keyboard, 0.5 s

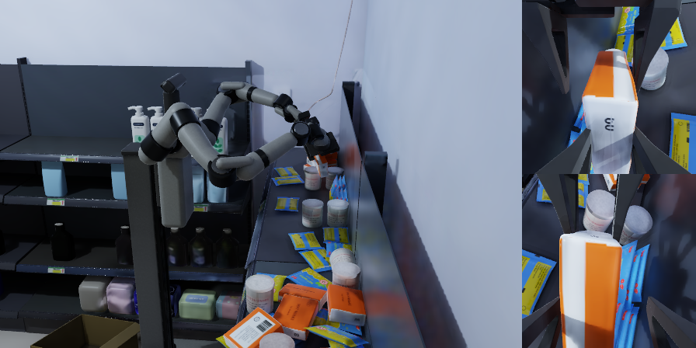R 220 567 1760, 10 67 74, 94 -30 15, 68. L 198 558 1817, 28 57 -77, -95 30 -13, 29. Camera 788, 0 34 94, 100 0 0

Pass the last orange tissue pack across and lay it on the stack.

R> a2 r31 s24 z22 L> f2 w5 i2 q1 x29
